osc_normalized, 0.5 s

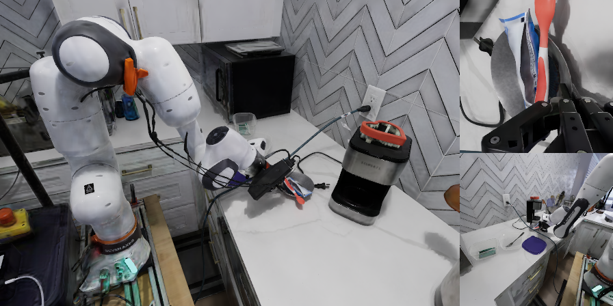R 536 -96 23, 65 -11 -76, -75 10 -66, 5. Camera 118 -553 593, 35 74 -57, 90 -44 -2

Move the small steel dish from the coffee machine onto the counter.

[0.002, -0.001, -0.003, -0.007, 0.006, 0.002, 0.60]
